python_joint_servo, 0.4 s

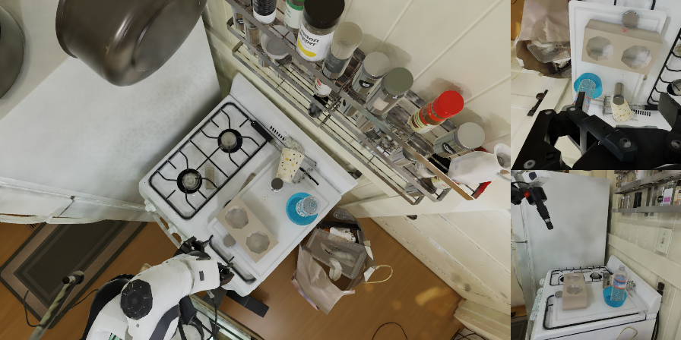R joints -1 -55 12 -146 -4 109 16, 339 39 417, 33 -21 -92, 17 97 -16, 85. Camera 453 -11 1422, 13 8 -99, 52 -85 0
arm.servo_j([-0.018, -0.964, 0.215, -2.541, -0.071, 1.896, 0.275])
arm.gripper.move(0.085)

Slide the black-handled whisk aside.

arm.servo_j([-0.254, -0.531, 0.507, -2.393, -0.007, 2.194, 0.878])
arm.gripper.move(0.068)
